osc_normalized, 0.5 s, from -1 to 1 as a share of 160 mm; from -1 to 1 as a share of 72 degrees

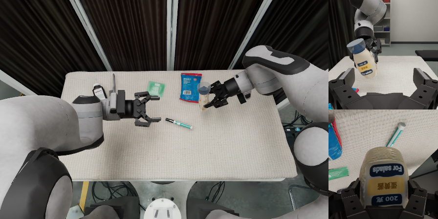R 537 -188 144, -23 80 -55, -95 -7 31, 60. L 449 24 226, 10 -99 -11, -99 -10 -1, 85. Camera 163 -11 886, 39 2 -92, 4 -100 0

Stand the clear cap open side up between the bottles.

[-0.200, 0.392, 0.109, 0.321, -0.195, 0.005, 0.53, 0.217, -0.422, -0.155, -0.342, -0.021, 0.015, -1.00]
